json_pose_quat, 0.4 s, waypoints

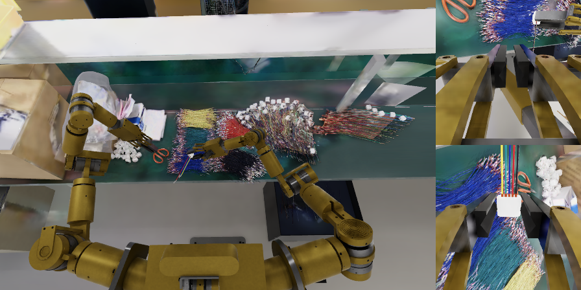R 496 110 124, 11 76 -64, 43 54 72, 28. L 456 268 282, -2 -37 -93, -4 -93 37, 9. Camera -14 -48 1226, 46 2 -89, -1 -100 -2
{"right": {"position": [0.496, 0.110, 0.124], "rotation": [0.044, -0.222, -0.878, -0.423], "gripper": 0.028}, "left": {"position": [0.456, 0.268, 0.282], "rotation": [0.189, 0.982, -0.022, -0.004], "gripper": 0.009}}

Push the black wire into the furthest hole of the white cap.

{"right": {"position": [0.513, -0.034, 0.089], "rotation": [0.076, -0.394, -0.870, -0.285], "gripper": 0.000}, "left": {"position": [0.456, 0.269, 0.280], "rotation": [0.187, 0.982, -0.023, -0.010]}}
